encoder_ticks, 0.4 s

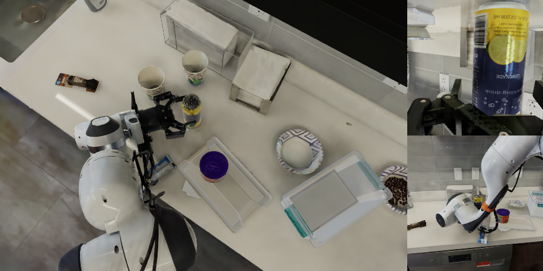R joints 38 52 7 -88 -86 91 139, 650 264 89, 63 -76 -15, 77 64 0, 88. Camera 298 95 959, 31 11 -94, 35 -94 1
2484,2634,2127,1052,1065,3079,3628,88

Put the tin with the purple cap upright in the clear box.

2454,2490,2181,984,1144,3116,3549,88
